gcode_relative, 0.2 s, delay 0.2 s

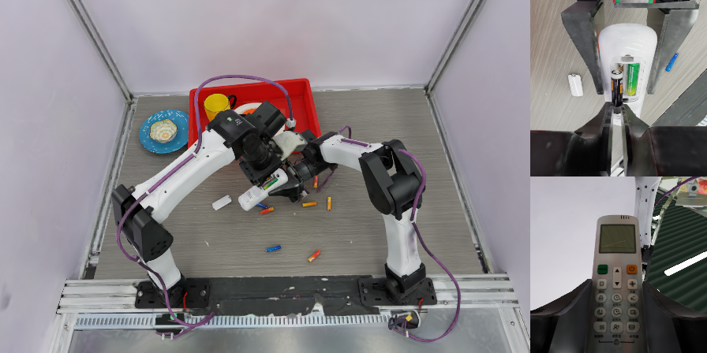R 242 37 175, -50 86 -10, -86 -50 0, 47. L 241 55 212, 17 -27 -95, -86 -52 -1, 9. Camera -176 18 947, 50 3 -86, -1 -100 -4

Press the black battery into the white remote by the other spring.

T1 G91 G1 X0.0 Y0.0 Z0.0 A0.0 B0.0 C0.0 S35.8
T2 G91 G1 X0.4 Y-0.7 Z-1.4 A0.1 B0.1 C0.0 S0.0
